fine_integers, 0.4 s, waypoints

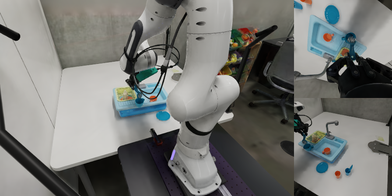R 522 78 231, 22 4 -97, -39 92 -4, 27. Camera -328 317 796, 75 -29 -59, -36 -93 0
52224,7815,23055,-5897,28572,0,2680

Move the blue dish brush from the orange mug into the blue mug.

53411,8107,20117,-5851,28595,40,64
